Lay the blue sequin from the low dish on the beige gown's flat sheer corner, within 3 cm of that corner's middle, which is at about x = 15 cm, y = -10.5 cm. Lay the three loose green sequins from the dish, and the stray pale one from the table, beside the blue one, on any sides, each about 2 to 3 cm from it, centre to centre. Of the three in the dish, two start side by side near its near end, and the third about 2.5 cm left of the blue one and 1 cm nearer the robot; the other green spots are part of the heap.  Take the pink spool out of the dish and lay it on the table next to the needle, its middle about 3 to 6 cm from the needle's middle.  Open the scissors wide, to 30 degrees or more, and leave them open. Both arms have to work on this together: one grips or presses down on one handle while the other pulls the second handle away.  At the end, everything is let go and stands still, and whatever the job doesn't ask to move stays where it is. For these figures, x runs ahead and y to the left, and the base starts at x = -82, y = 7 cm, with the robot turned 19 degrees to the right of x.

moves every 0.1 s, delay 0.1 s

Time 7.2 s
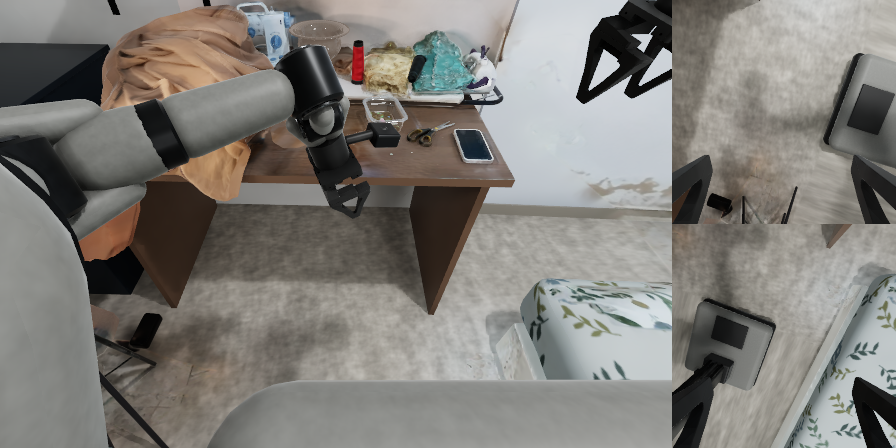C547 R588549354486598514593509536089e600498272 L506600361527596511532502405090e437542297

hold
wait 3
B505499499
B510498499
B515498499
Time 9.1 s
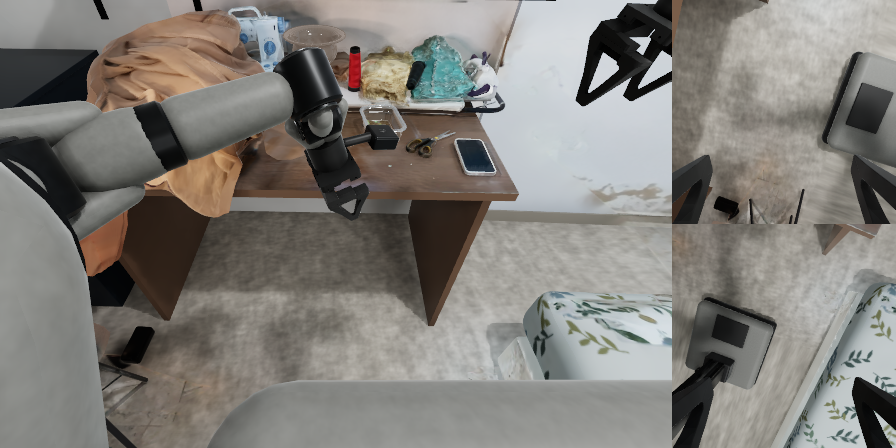C546 R589550356485598513593509536089e601499275 L506601362526596511532501405089e437542298

B519496499
B519496499
B519496499
B519496499
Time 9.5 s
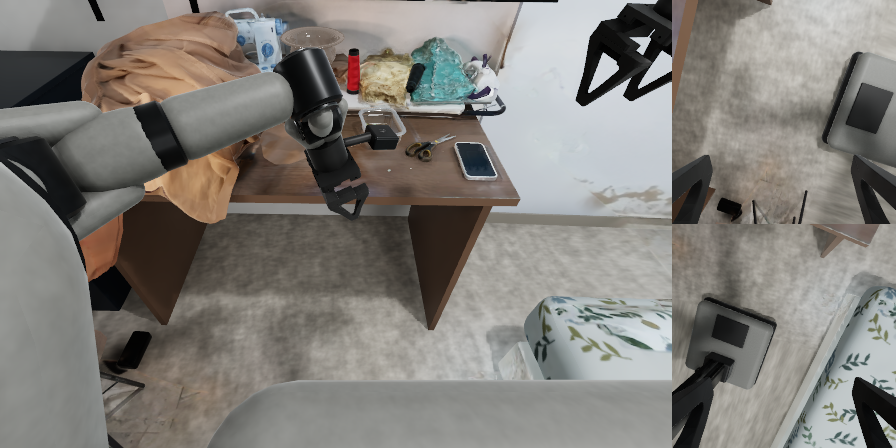C547 R588552356486598514593509535089e599500275 L505603363527596510532501405089e436544300

B520496499
B520496499
B520496498
B519496498
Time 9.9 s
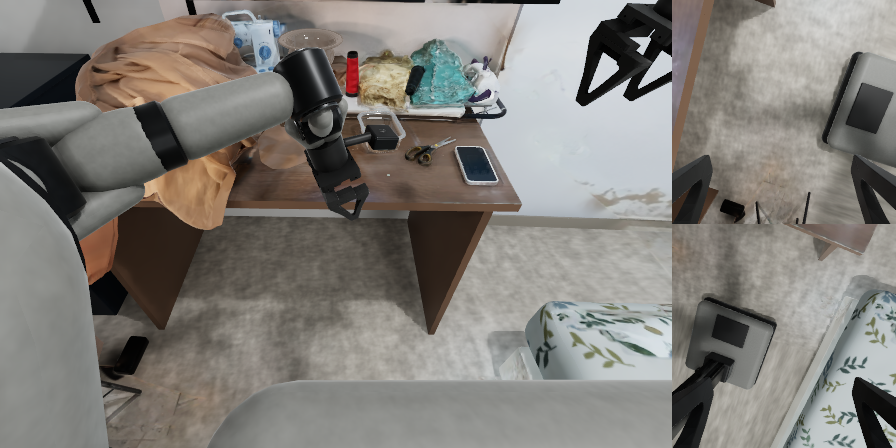C546 R587550355486598514593509535089e598499273 L504601362527596510531501405089e435542300

B519496499
B519496499
B519496499
B519496499
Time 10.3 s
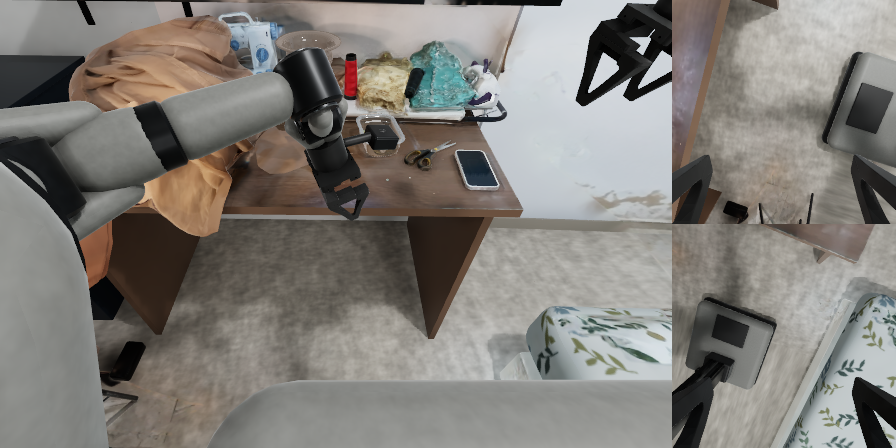C545 R590548359485598513593509536089e602497277 L507599364526596511533501405089e439540300

B519496499
B519496499
B519496499
B520496499
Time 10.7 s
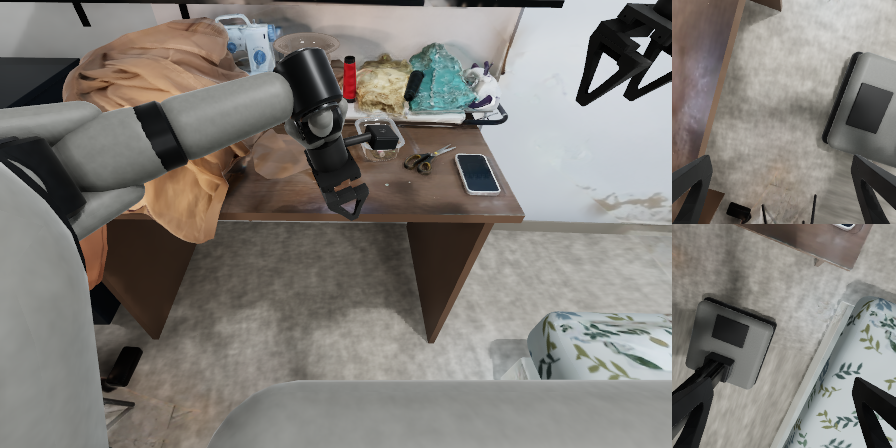C546 R588551353486598514594509534089e599500272 L505602361527596510530501405089e436543299

B520496498
B520496499
B519496499
B519496499
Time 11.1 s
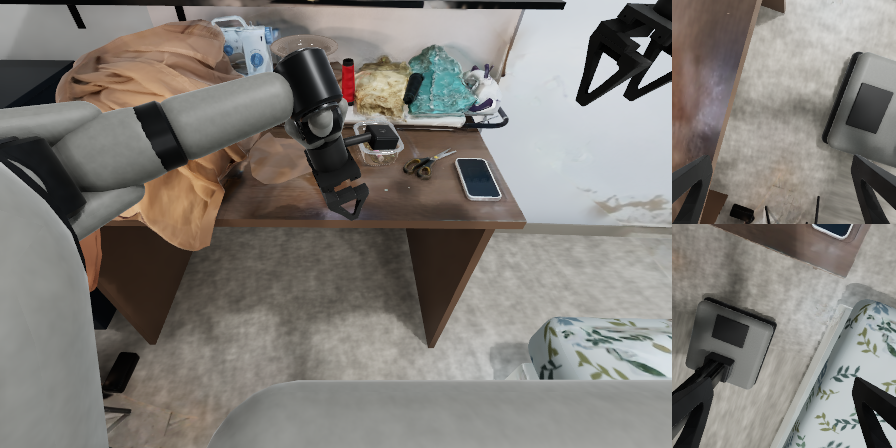C546 R586553350486598514594509534089e596502268 L503604358527596510530501405089e434546296

B519496499
B519496499
B519496499
B519496498
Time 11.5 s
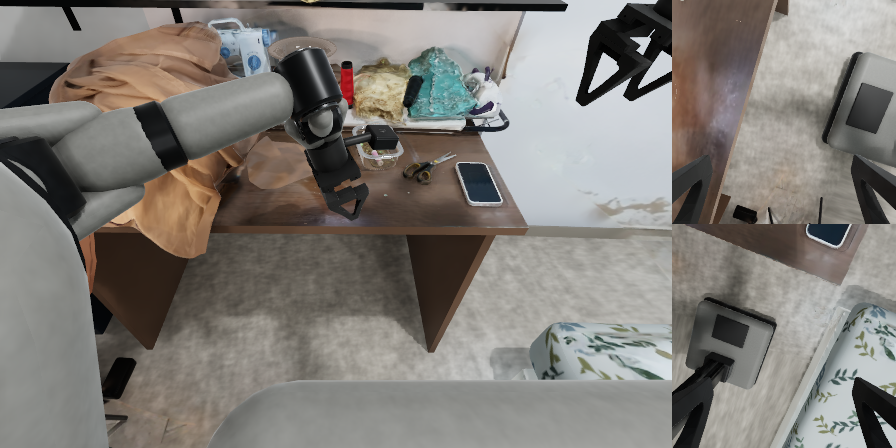C546 R586551354486598514593509535089e597499273 L503602361527596510532501405089e434543298

B519496499
B519496499
B520496499
B520496499
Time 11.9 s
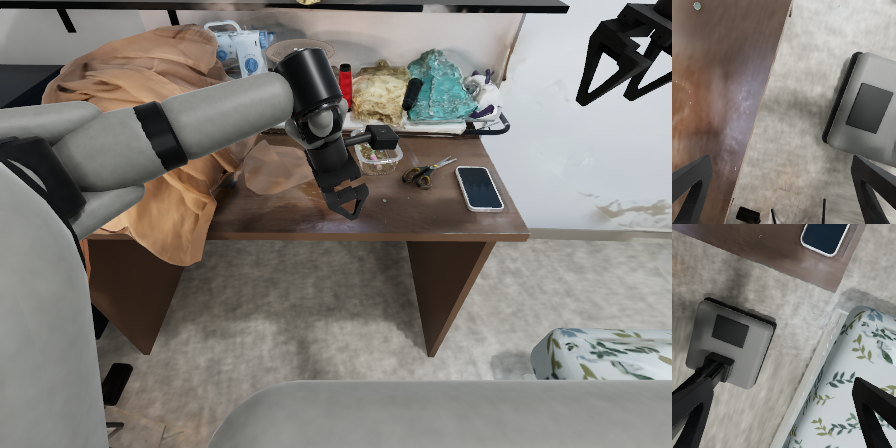C546 R585550354486598514593509535089e596499273 L502601361527596510532501405089e433542298

B520496498
B519496499
B519496499
B519496499
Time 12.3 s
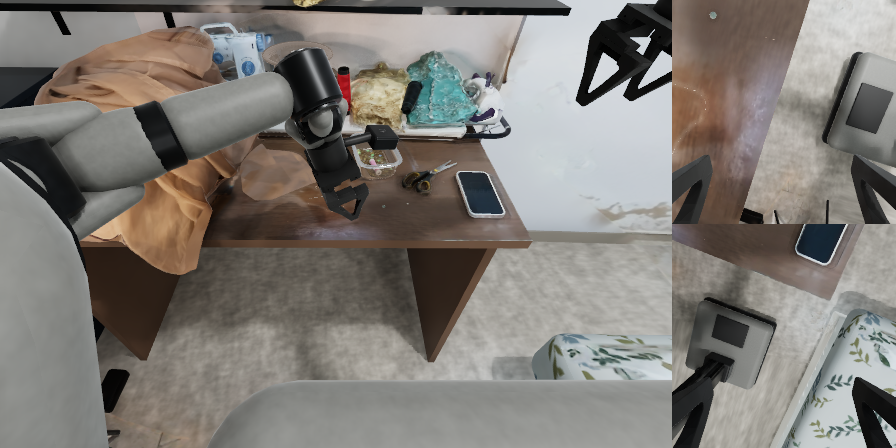C546 R592552353486598514593509535089e602501272 L508603361527596510531501405089e439545298

B519496499
B519496499
B519496498
B519496499
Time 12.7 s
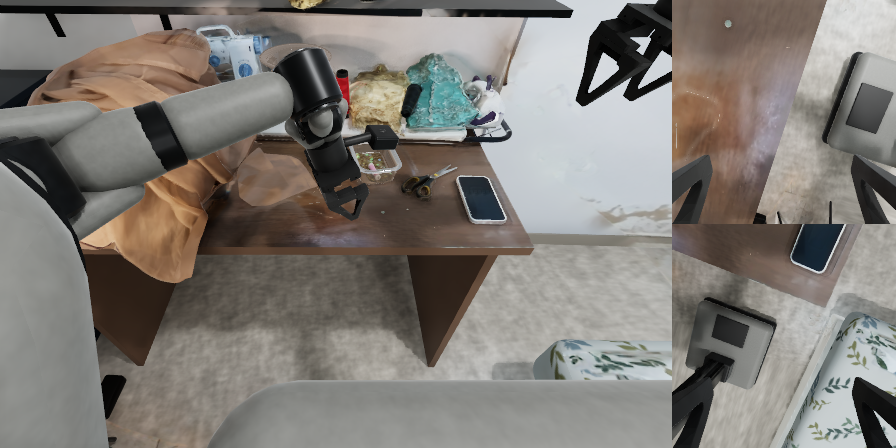C546 R592546355485598513593509536089e604495273 L508597361526596511532501405089e440538297

B520496499
B520496499
B520496499
B519496499
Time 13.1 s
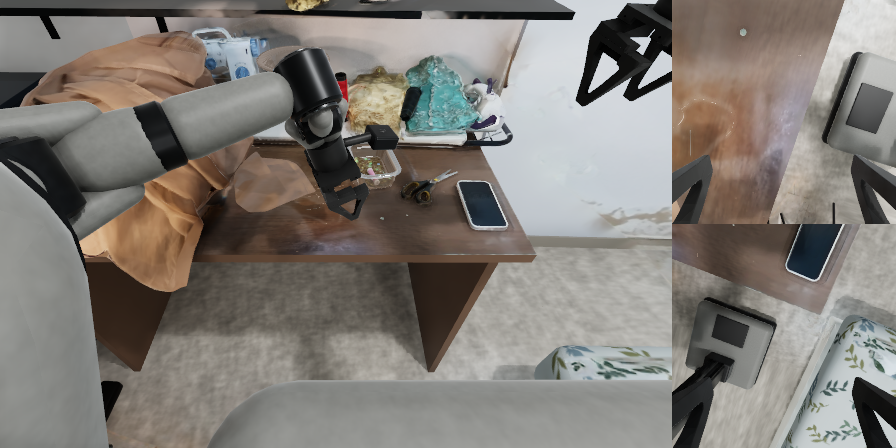C547 R588549356486598514593509535089e599498274 L505600363527596510531501405089e436541299

B519496498
B519496499
B519496499
B519496499
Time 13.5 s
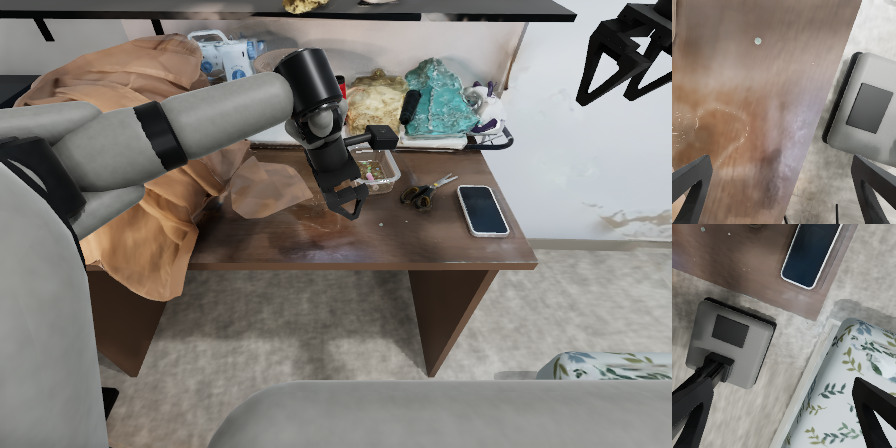C546 R589548355486598514593509535089e600497273 L506599362527596510531501405089e437541299

B519496499
B519496499
B520496499
B520496498
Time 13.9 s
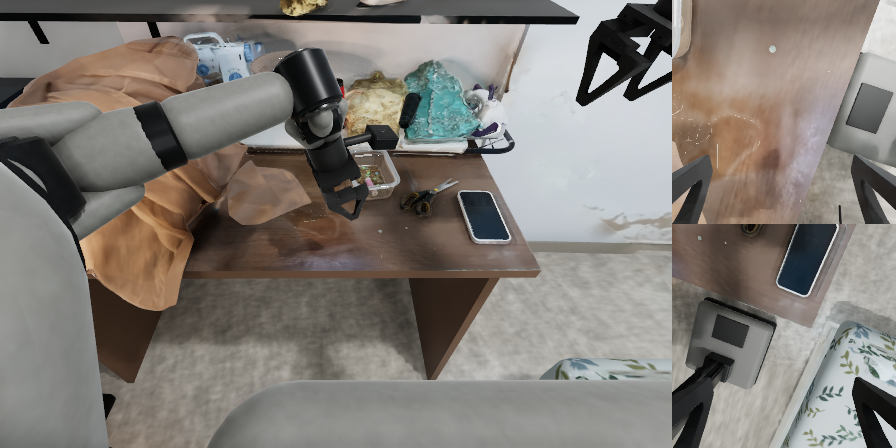C546 R587550357485598513593509536089e599498276 L504601364527596510532501405089e436542300

B520496498
B519496499
B519496499
B519496499
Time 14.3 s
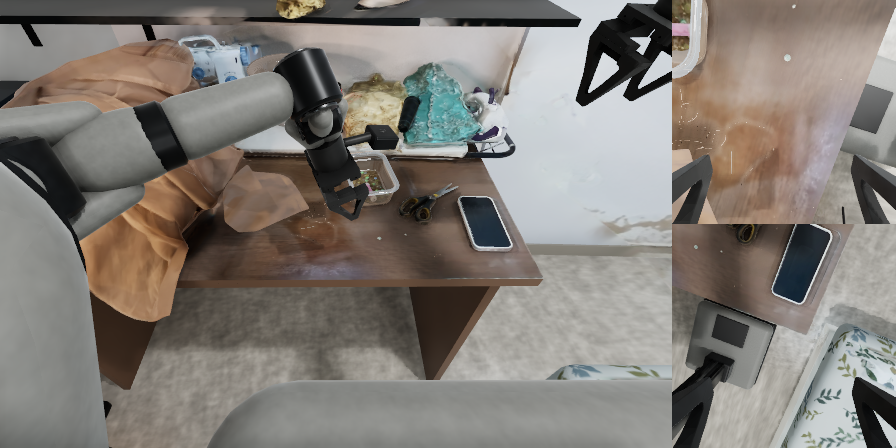C546 R589551361486598514593509535089e600500279 L506602368527596510532501405089e437544304

B519497499
B519497499
B519496499
B519496499
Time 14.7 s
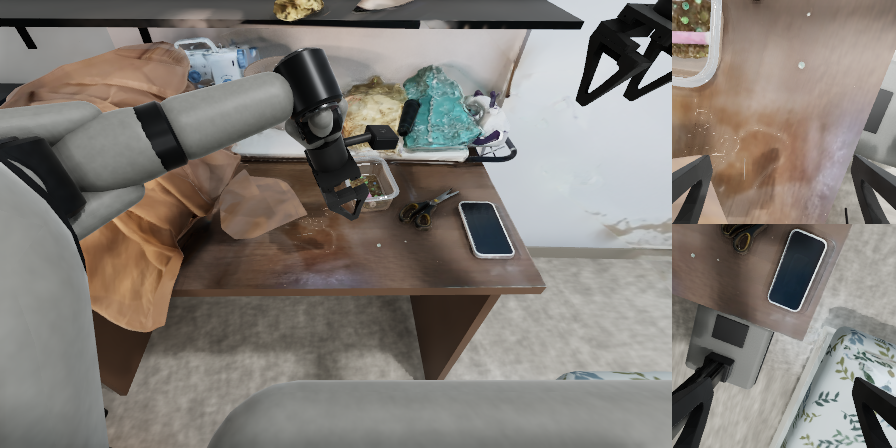C547 R589548358486598514593509535089e600497276 L506599365527596510531501405089e437541302

B520496499
B520496499
B520496498
B519496498
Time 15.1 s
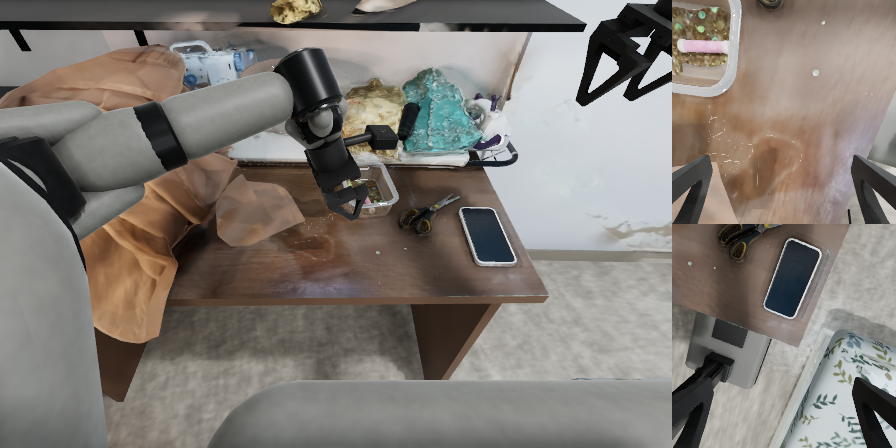C546 R589551356486598514593509535089e600499274 L506601363527596510531501405089e437543300

B519496499
B519496499
B519496499
B520496499
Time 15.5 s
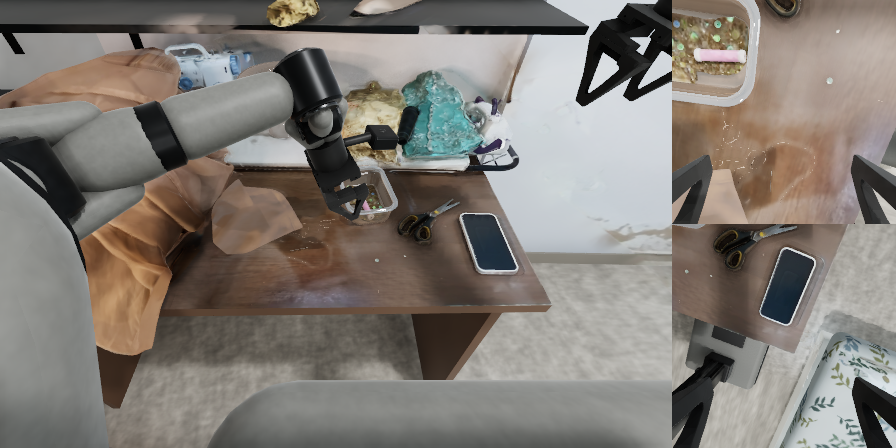C546 R590552354485598513593509535089e602500272 L507603360527596510532501405089e438544297

B520496499
B519496499
B519496499
B519496498
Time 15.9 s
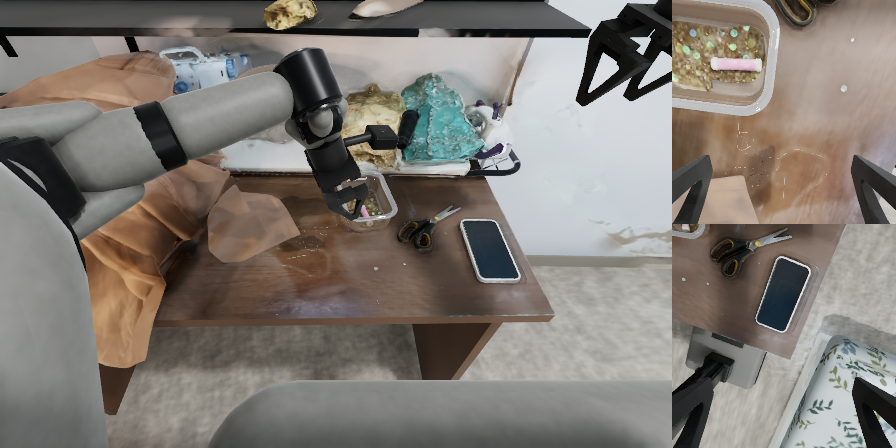C546 R587552355486598514593509534089e597501273 L504603362527596510531501405089e434544300

B519496498
B520496499
B520496499
B519496499
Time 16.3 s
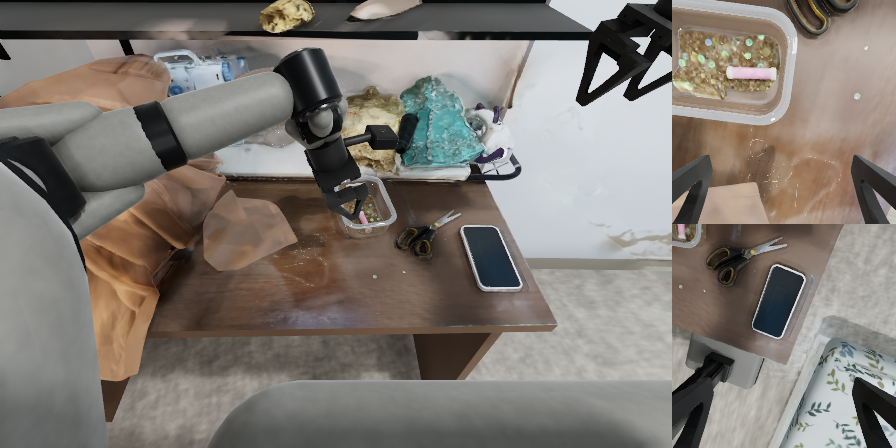C547 R589554354486598513593509535089e600503273 L505605361527596510532501405089e437546298

B519496499
B519496499
B519496499
B520496499
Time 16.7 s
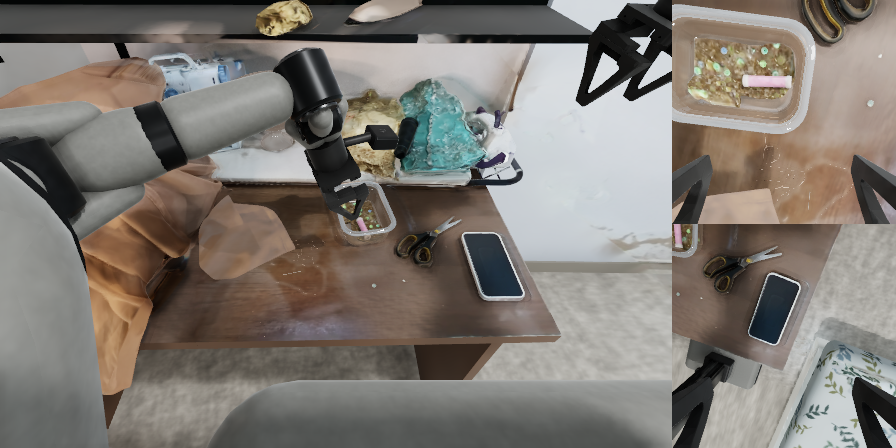C546 R587551356486598514593509535089e597499274 L503601363527596510531501405089e434543300

B515497499
B510498499
B505498499
hold
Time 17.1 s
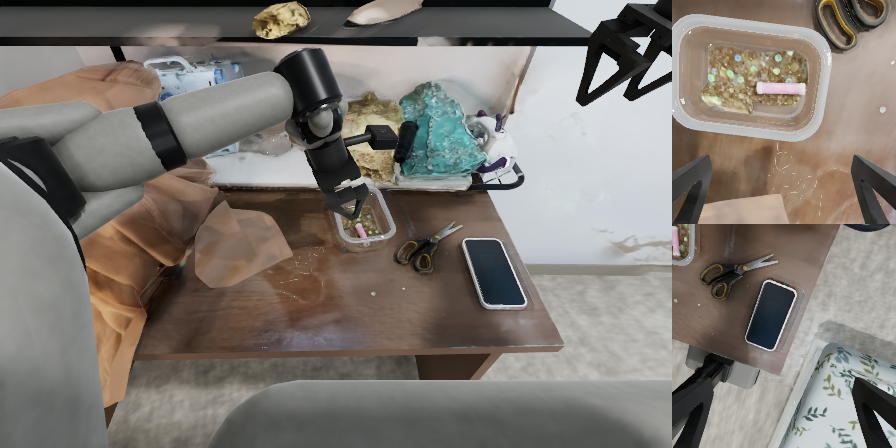C545 R591548361485598513593509536089e603497279 L508599367527596510532501405089e439540304

hold
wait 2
L500506500498503505460
L500513500496505509460
L501514502496507511460
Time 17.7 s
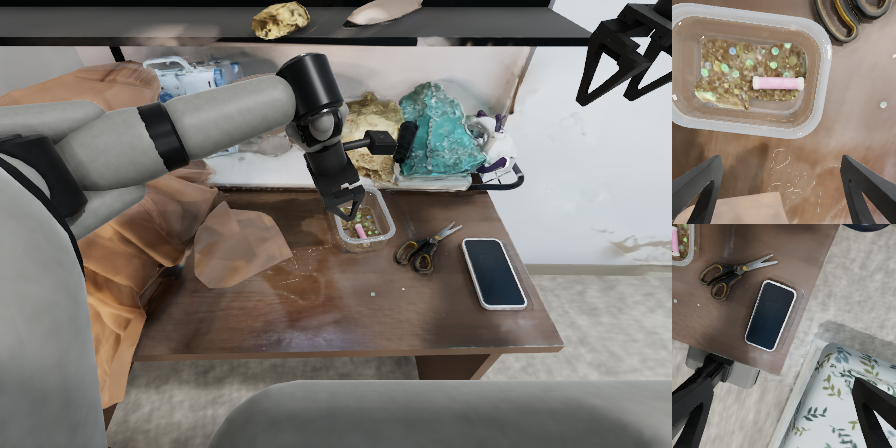C545 R591548361485598513593509536089e603497279 L506604365520598504531498405055e442539305

L506507506498508510463
L508509511499507509479
L512512515498506508493
L519511522499503504500
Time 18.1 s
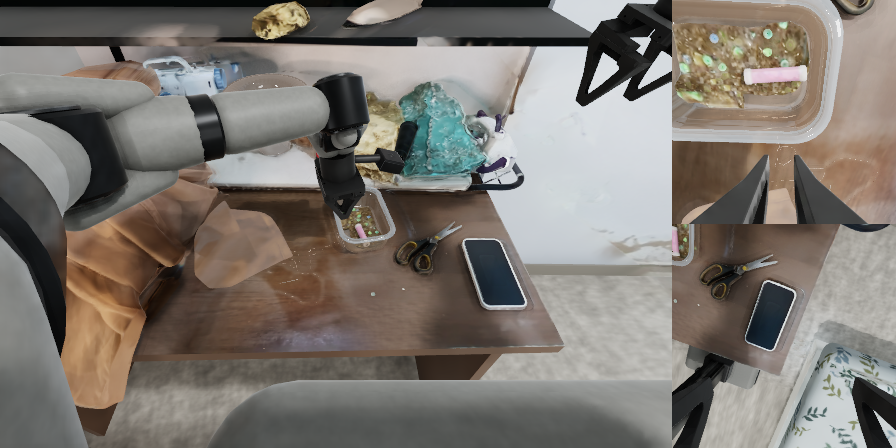C545 R591548361485598513593509536089e603497279 L507610369507600499523498403016e452536309

L523506526
L523504524
L518503518
L514504513
